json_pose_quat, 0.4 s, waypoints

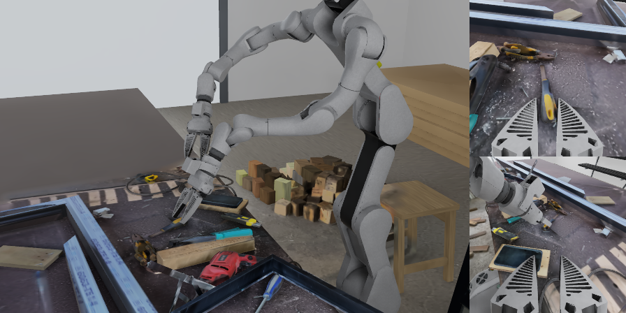R 494 -151 159, 34 59 -73, 87 -49 1, 51. L 614 75 36, 59 16 -79, 29 -96 2, 42. Camera 1011 1755 888, -32 -88 -34, -94 34 0
{"right": {"position": [0.494, -0.151, 0.159], "rotation": [0.181, -0.804, -0.469, -0.318], "gripper": 0.051}, "left": {"position": [0.614, 0.075, 0.036], "rotation": [0.039, -0.936, -0.144, -0.320], "gripper": 0.042}}

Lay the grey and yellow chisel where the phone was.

{"right": {"gripper": 0.052}, "left": {"position": [0.583, 0.064, 0.098], "rotation": [0.007, -0.911, -0.153, -0.383], "gripper": 0.043}}
